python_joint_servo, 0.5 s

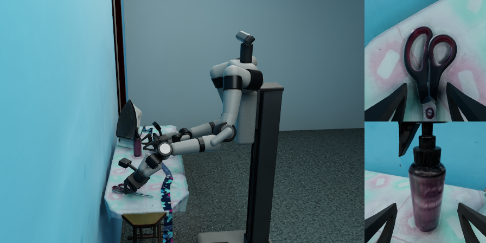R joints 25 8 -15 -107 -6 -3 -5, 506 -56 57, 95 29 -9, 29 -96 0, 75. L joints -12 24 8 -79 -18 32 -58, 572 332 19, 49 -35 -80, -57 -82 1, 48. Camera 507 1792 861, -11 -93 -34, -99 11 0
right.servo_j([0.430, 0.132, -0.258, -1.863, -0.112, -0.051, -0.081])
right.gripper.move(0.075)
left.servo_j([-0.211, 0.411, 0.143, -1.370, -0.306, 0.560, -1.018])
left.gripper.move(0.048)

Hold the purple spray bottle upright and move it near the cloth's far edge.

right.servo_j([0.347, 0.064, -0.256, -1.741, -0.127, -0.065, -0.083])
right.gripper.move(0.069)
left.servo_j([-0.172, 0.507, 0.123, -1.611, -0.290, 0.687, -1.133])
left.gripper.move(0.060)
